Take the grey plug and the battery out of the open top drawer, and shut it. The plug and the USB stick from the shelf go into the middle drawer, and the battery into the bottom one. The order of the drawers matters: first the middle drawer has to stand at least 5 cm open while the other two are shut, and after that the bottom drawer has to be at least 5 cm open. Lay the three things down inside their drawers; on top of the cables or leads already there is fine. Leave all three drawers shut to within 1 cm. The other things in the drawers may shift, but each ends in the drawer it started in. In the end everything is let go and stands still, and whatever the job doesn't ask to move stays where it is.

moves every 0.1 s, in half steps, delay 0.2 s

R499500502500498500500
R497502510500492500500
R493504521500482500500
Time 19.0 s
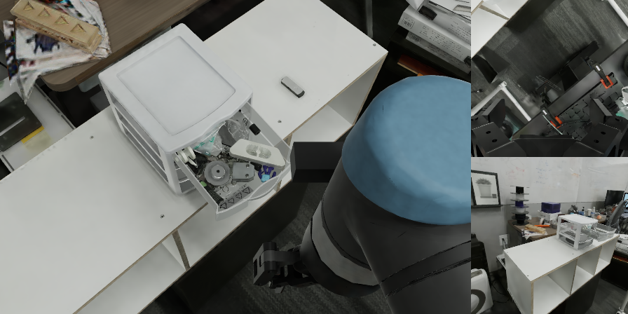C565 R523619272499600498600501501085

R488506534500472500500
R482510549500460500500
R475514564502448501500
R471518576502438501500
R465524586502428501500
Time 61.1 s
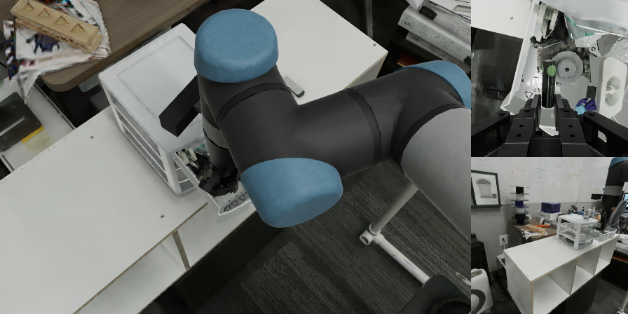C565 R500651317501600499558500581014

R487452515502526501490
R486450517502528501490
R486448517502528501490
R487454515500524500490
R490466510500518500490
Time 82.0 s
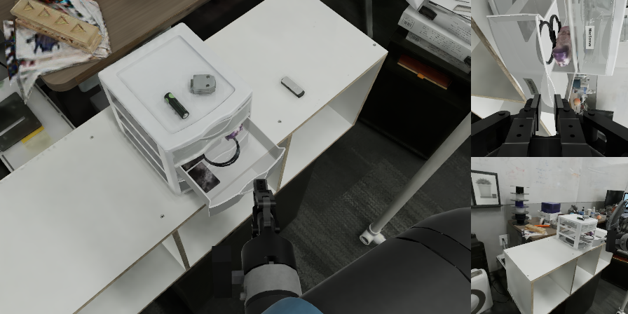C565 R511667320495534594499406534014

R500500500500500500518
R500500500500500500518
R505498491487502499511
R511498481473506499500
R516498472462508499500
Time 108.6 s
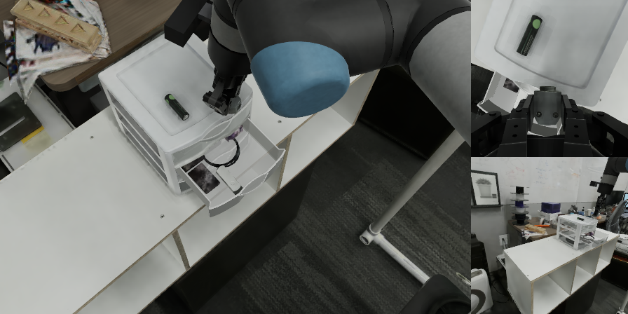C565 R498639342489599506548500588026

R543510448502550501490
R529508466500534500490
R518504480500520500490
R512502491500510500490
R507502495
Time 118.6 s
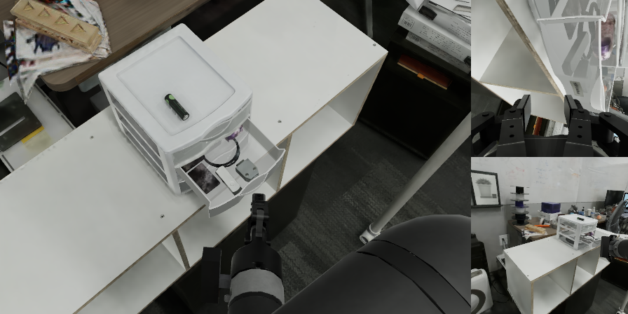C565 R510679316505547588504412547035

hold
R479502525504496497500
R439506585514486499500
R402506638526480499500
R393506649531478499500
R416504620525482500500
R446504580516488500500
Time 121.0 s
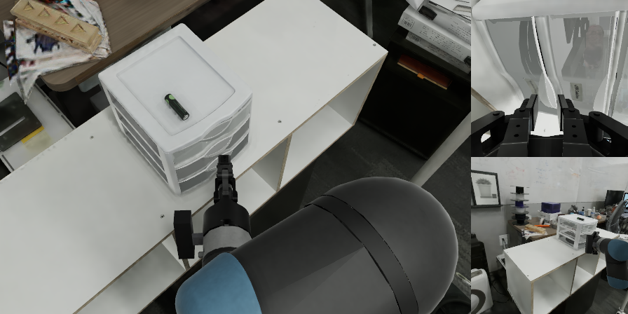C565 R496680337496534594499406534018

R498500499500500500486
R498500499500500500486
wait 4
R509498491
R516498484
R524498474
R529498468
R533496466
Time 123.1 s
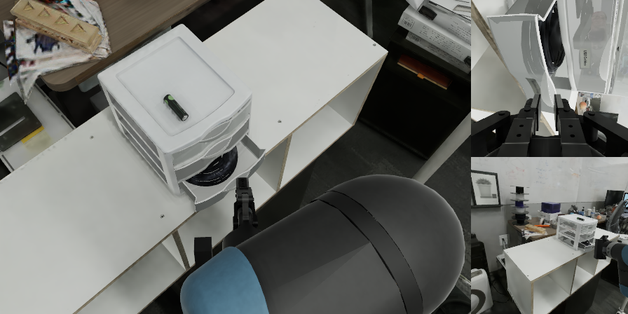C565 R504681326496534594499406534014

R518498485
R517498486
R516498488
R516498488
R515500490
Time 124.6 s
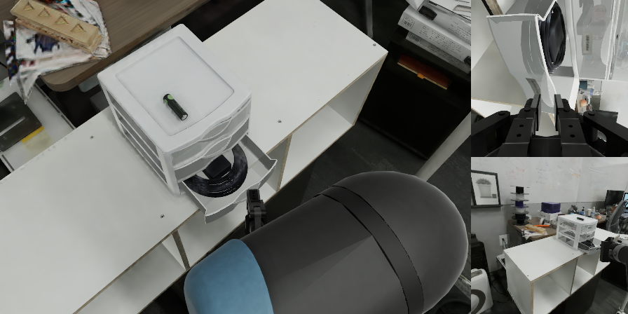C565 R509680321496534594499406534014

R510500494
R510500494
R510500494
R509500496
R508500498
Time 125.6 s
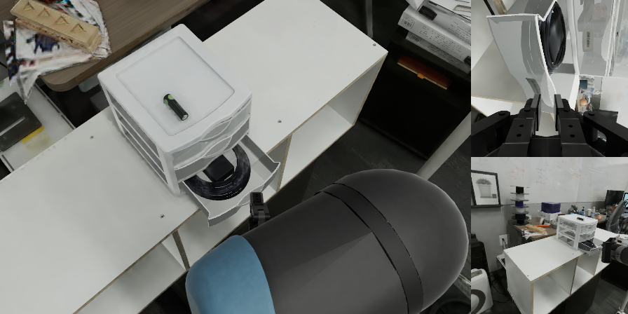C565 R510681320496534594499406534014

hold
hold
R500498500500500500518
R500498500500500500518
R500498500500500500518
R500498500500500500518
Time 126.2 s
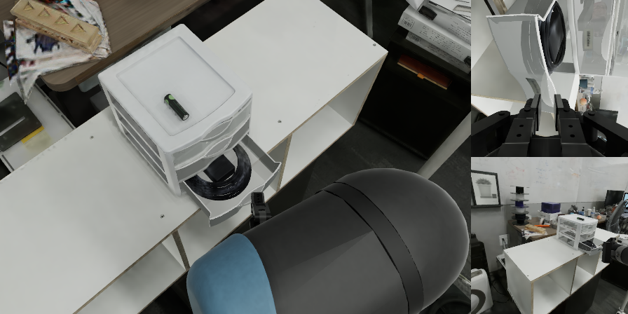C565 R510681320496534594499406534014

R506498490487502499511
R509496480475504500500
R514496471462508499500
R518496464454510500500
R514492471453516506500
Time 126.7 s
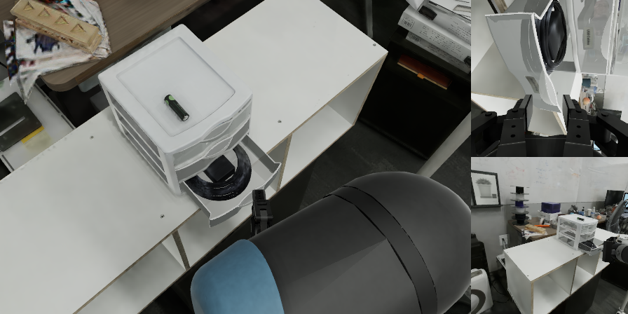C565 R511680319497538592499408538032

R510488478454520513500
R503482486455526518500
R499480493457528524500
R497476496458530527500
R496474500458532527500
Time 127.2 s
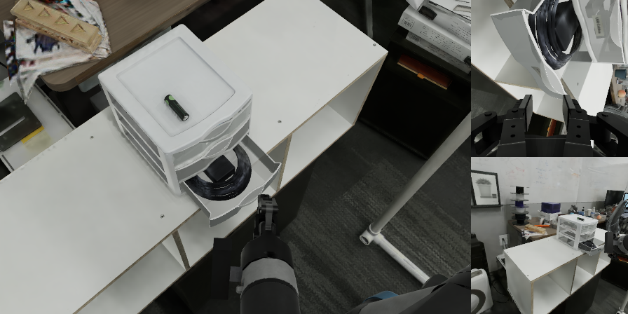C565 R513679316502559581507419558032

R495474502459532528500
R495472502459534528500
R495472502459534528500
R495472502459534528500
R494466503464530523500
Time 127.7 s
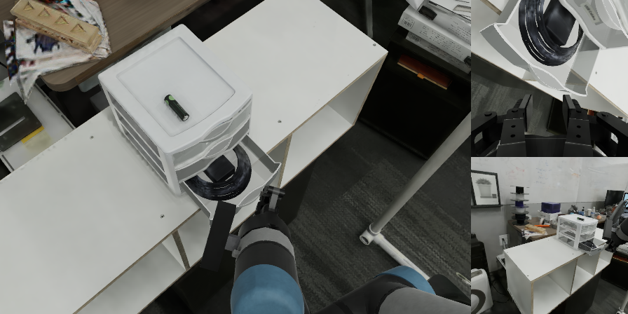C565 R512675315505575566528436572032

R491460504468524521500
R488456505474520518500
R488454505477518517500
R487452507478518515500
R487450507478518515500
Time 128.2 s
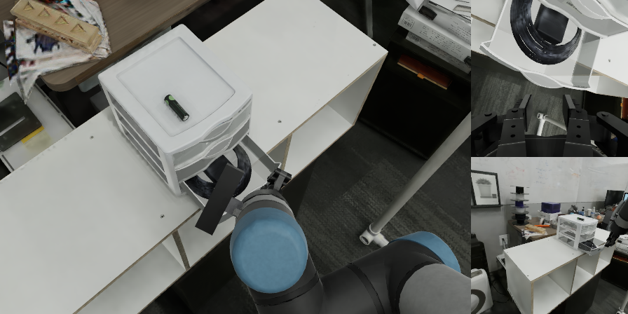C565 R512670316504586550545454576032

R487450507479516513500
R487450507481516514500
R487450507481516514500
R487450507481516514500
R488450505481516514500
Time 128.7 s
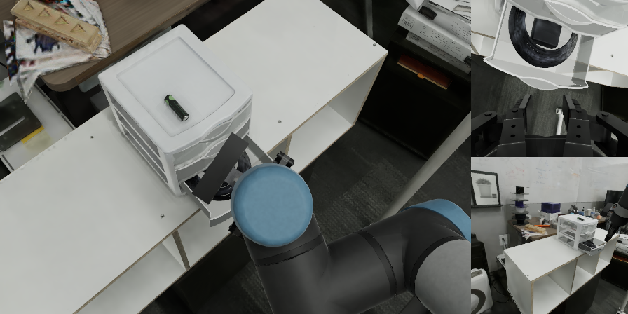C565 R510663317502592540555466576032

R488450505481516514500
R488448505481516514500
R487448507479516513500
R485448506478516515500
R485448506479516513500
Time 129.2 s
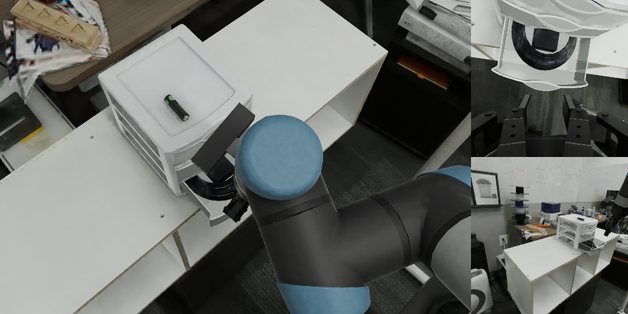C565 R508656317498595530564478574032

R485450506480518516500
R487448507481518514500
R487448507481518514500
R487448507481516514500
R491460504484512512500
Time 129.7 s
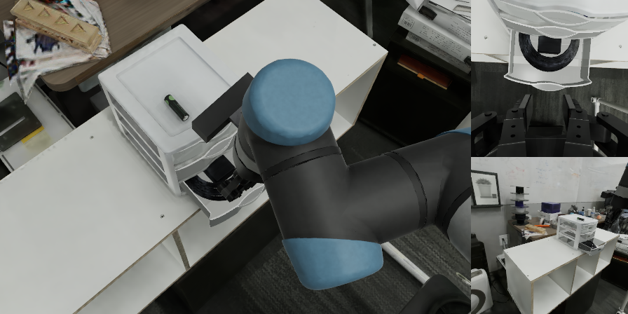C565 R507649318493598520571491570032

R492472502489508508500
R495484502493504505500
R497490501
R497496501
hold
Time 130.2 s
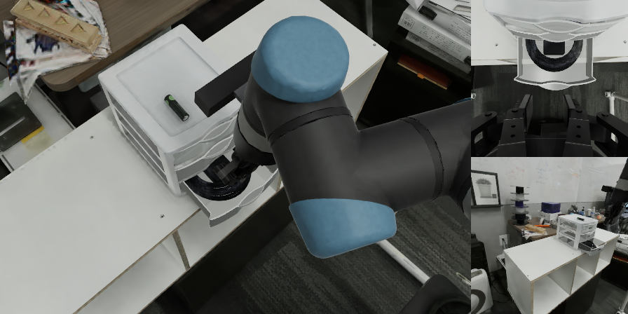C565 R506644319489598514576499566032

hold
hold
hold
hold
hold
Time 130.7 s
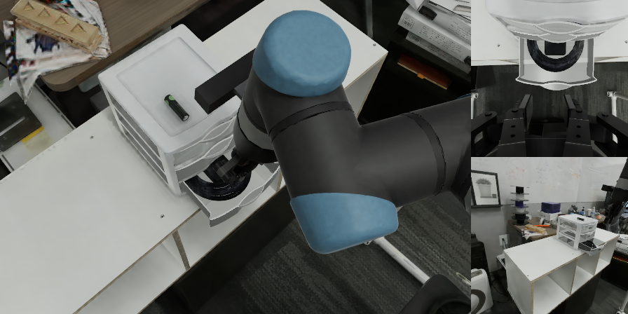C565 R505644319489599513576500565032

hold
R493496508
R477488528499500497500
R452476558496500495500
R422466587492500493500
R395462609491500492500
R377464617489500491500
R370470613490500490500
R376478598491500491500
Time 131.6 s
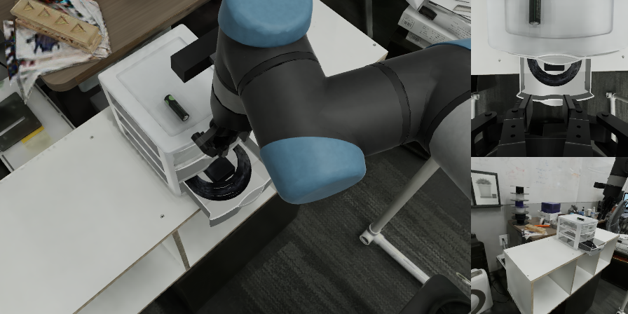C565 R497640329491599510576500565032

R402488573493500492500
R431494546496500495500
R459498525
R477500512
R488500505
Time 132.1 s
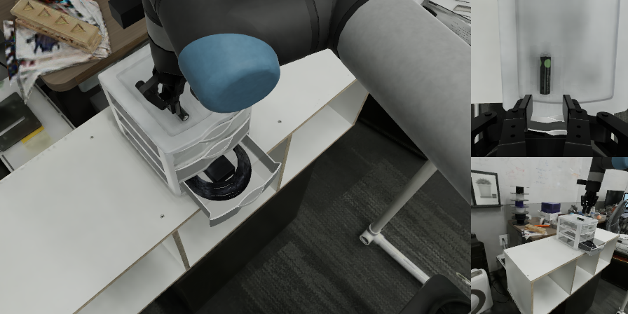C565 R481637342495600506576500565032

R493500501
R497500498
hold
hold
hold
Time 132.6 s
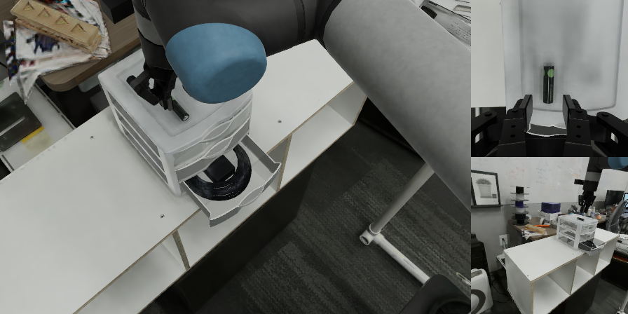C565 R479637344495600505576500565032

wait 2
R501522503500504500500
R500562504500508500500
R499582506500510500500
R499574506500508500500
R498554503500506500500
R499532502
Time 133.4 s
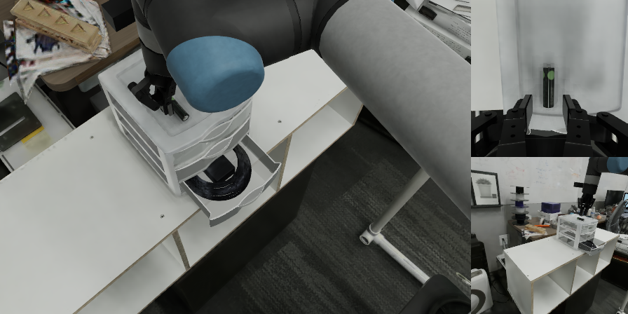C565 R479642344495600506577500563032

R499518502
R499512502
R499508502
R500506500
hold
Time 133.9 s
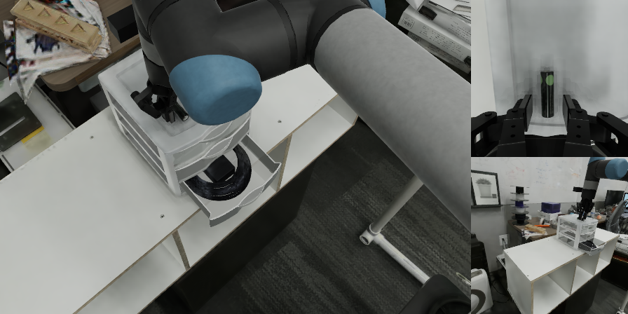C565 R479647344495600506579500562032

hold
hold
hold
hold
R500498500500500500468
R500498500500500500468
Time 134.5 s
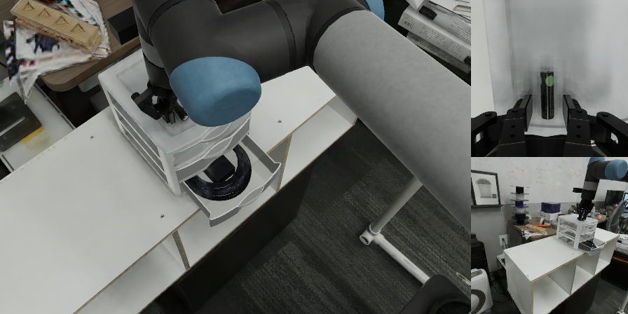C565 R479647344495600506579500562032

R500498500500500500468
hold
R500496500500500500482
R500496500500500500486
R500484500500500500486
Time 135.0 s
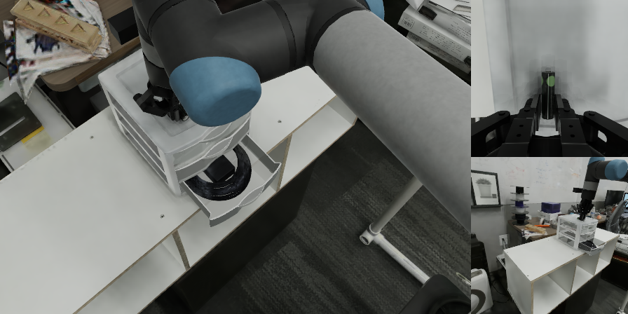C565 R479647344495600506579500562014

R500472500500500500486
R499462502
R499452502
R499458502
R499466502
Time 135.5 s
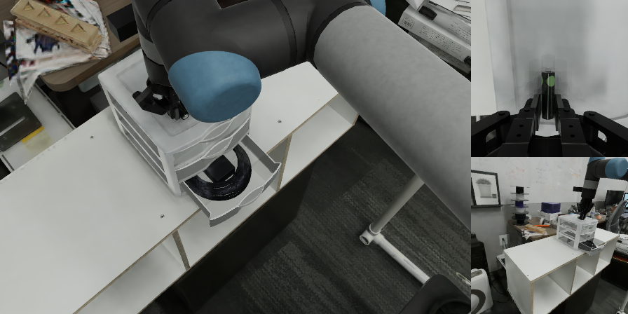C565 R479646344496600505579500562014

R499476502
R499484502
R499488502
R499490502
R499492502
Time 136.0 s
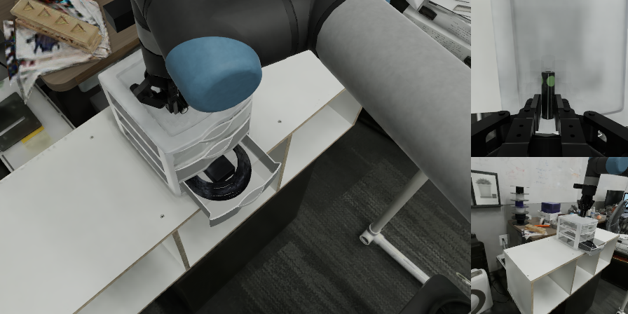C565 R479642344496600505579500562014

R500494500
hold
hold
hold
hold
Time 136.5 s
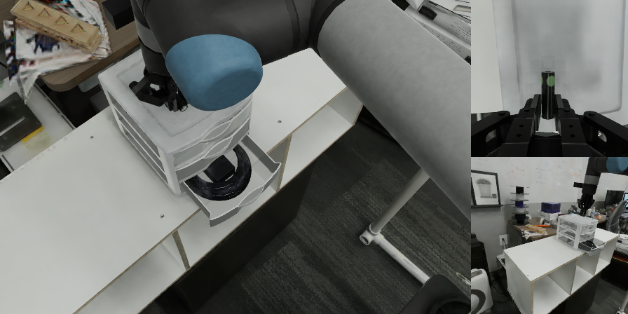C565 R479641344495600506579500562014

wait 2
R513502493
R546498475502498501490
R588496449503496504490
R628498418506494506490
R651504394508492507490
R650512387509492508490
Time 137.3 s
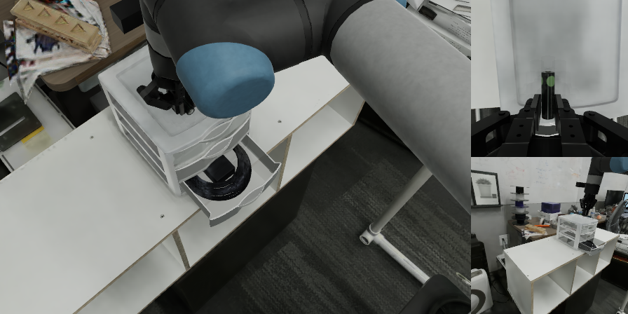C565 R483640341495600506578500562014

R625516400508494507490
R586516429504496505490
R552512456
R527508476
R515504490
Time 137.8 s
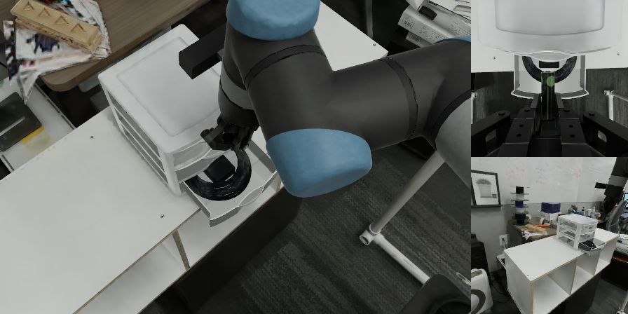C565 R503641327491599510576500565014

R507504495
R504502500
hold
hold
hold
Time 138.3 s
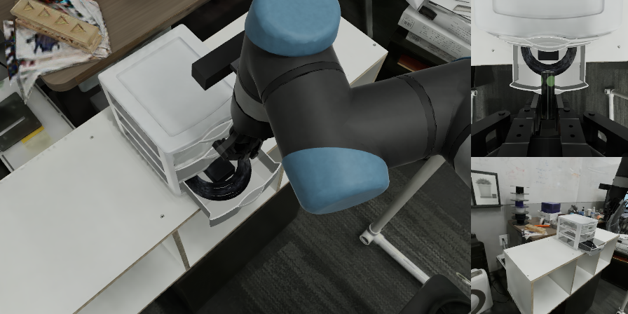C565 R505642325491599510576500565014

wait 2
R494518506
R487566518
R481628530
R475692536
R474732529
R477736517
R484698505
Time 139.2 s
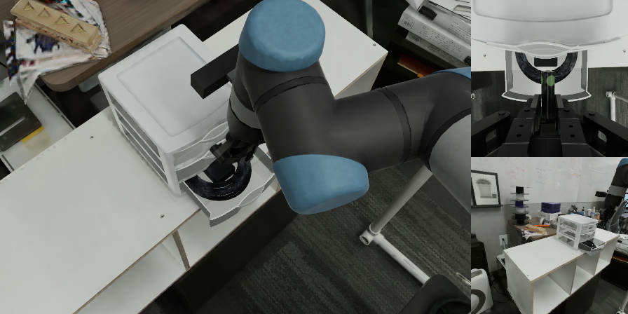C565 R503654329491599510576500565014

R489638496
R494584494
R497546494
R497524494
R498514495
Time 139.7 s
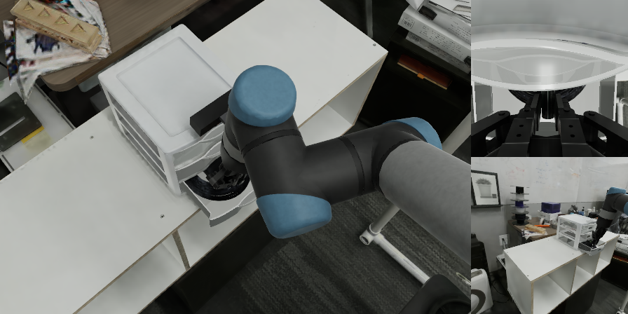C565 R501680331491599510576500565014

R498508495
R498506495
R500502496
hold
hold
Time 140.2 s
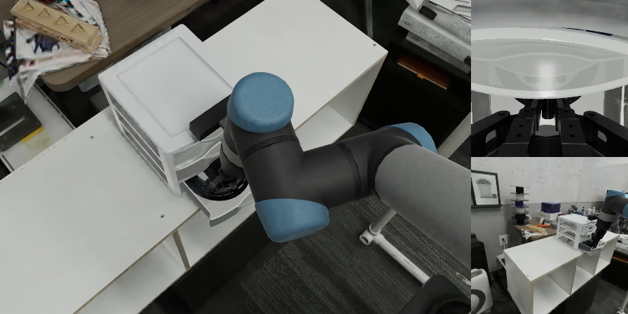C565 R501682330491599510576500565014

hold
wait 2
R500498500502500501516
R499498502502500501516
R499498502502500501516
R499498502500500500516
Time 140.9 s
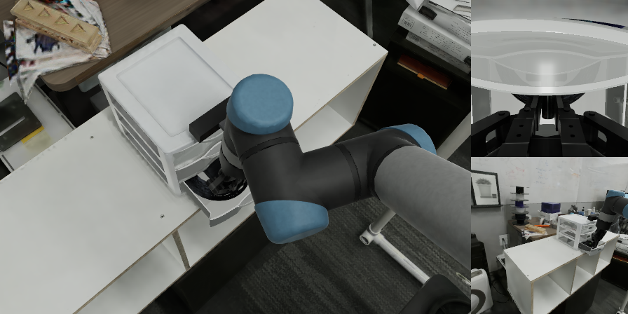C565 R501683330491599510576500565014

R503486499500500500509
R504474497
R505464496
R505456496
R506452497
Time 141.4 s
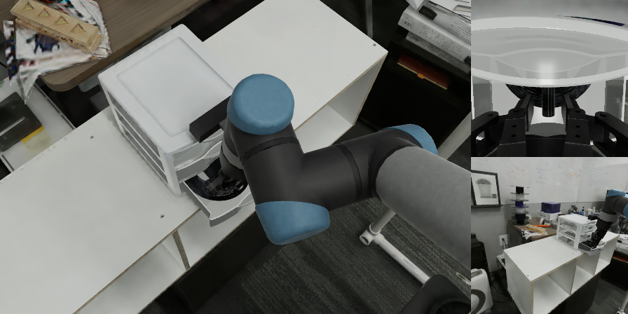C565 R501681329491599510576500565030

R506450497
R506452497
R512466491502500501500
R519478483505500503500
R524490477507500504500
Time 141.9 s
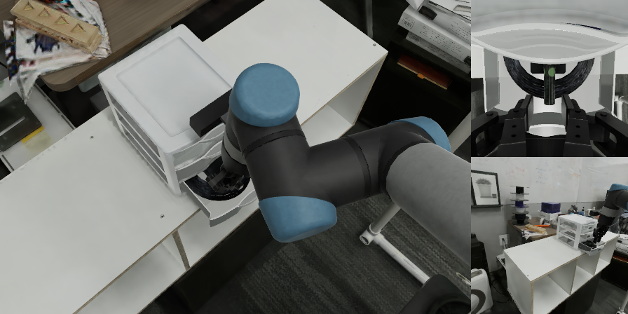C565 R502675328491599510576500565030

R530498471506500506500
R532502468506500506500
R533504466506500506500
R526504474506500506500
R526506474506502506500
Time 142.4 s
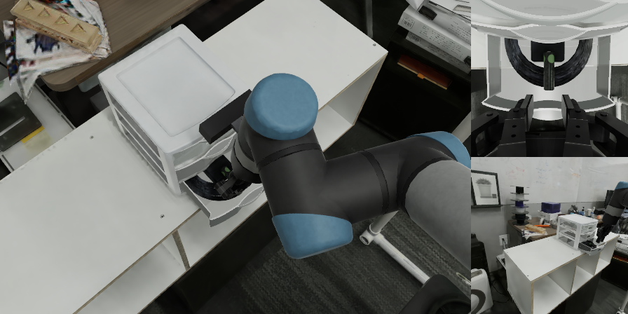C565 R505673325489599513575500566030

R527506472506502506500
R528506470506502506500
R529506468506500506500
R528506470506500506500
R527506472506500506500
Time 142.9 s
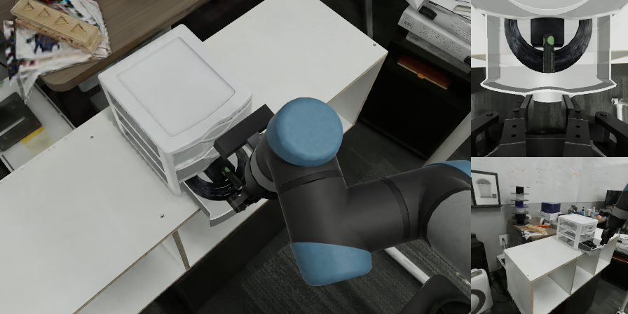C565 R509674320486598516576500565030

R524506474504500505500
R521504480
R514510487
R508514493
R503518499
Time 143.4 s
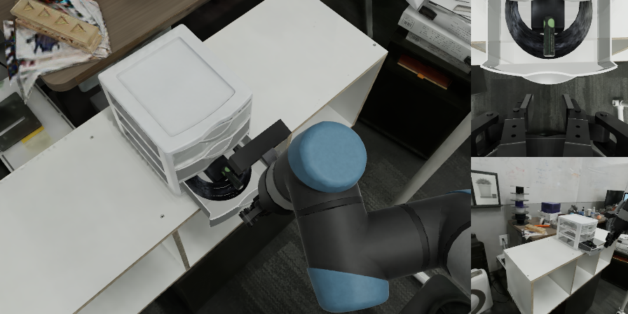C565 R513674316483597519576500565030

R501520503
R499522502
R499522502
R499522502
R499520502
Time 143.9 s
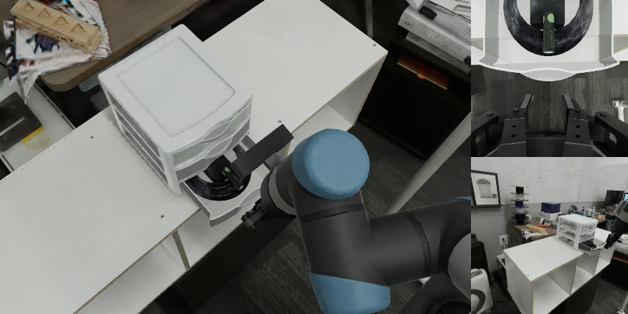C565 R513676315483597519576500565030

R499518502
R499518502
R499516502
R500514500
R497510501
